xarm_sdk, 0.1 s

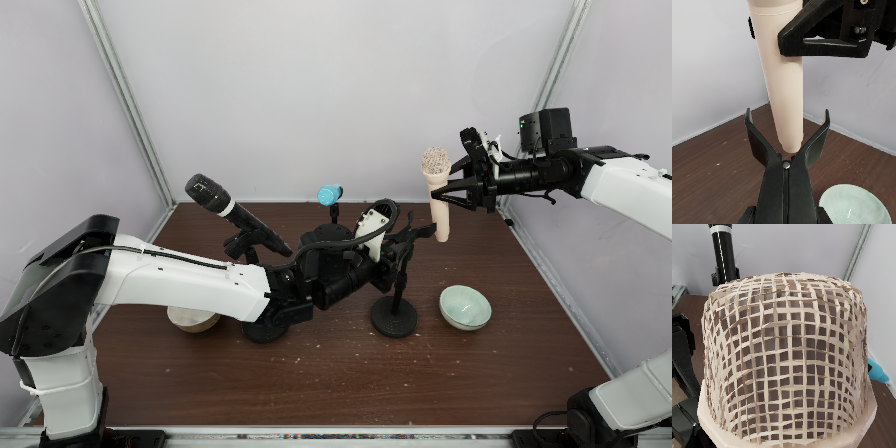R 326 -183 330, 18 95 -27, 97 -13 19, 34. L 255 -109 255, 66 -75 -8, -75 -66 -1, 29. Camera -172 6 645, 78 0 -63, 0 -100 0
right.set_servo_cartesian([326.1, -182.9, 330.3, 144.5, -70.5, 116.4])
right.set_gripper_position(310)
left.set_servo_cartesian([255.2, -109.5, 255.0, -176.0, -85.2, -52.8])
left.set_gripper_position(265)

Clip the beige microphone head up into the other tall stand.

right.set_servo_cartesian([315.9, -177.1, 344.9, 132.9, -71.6, 130.3])
right.set_gripper_position(0)
left.set_servo_cartesian([255.4, -109.4, 255.0, -176.4, -85.3, -52.4])
left.set_gripper_position(0)
